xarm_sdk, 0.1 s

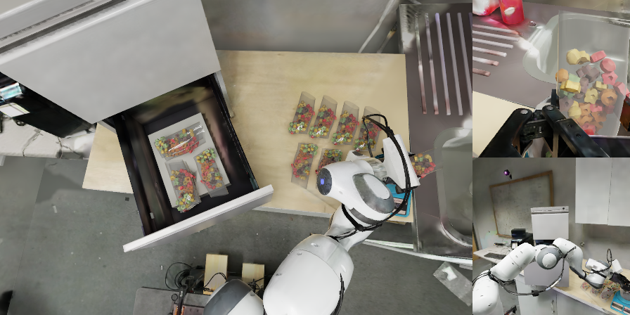R 618 -651 131, 21 -87 -44, -98 -22 -3, 60. Camera 438 -208 952, 24 12 -96, 3 -99 -11
arm.set_servo_cartesian([617.6, -650.9, 130.6, -176.1, -64.0, -80.8])
arm.set_gripper_position(587)

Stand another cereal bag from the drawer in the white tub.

arm.set_servo_cartesian([627.0, -657.5, 127.2, -175.8, -66.1, -80.1])
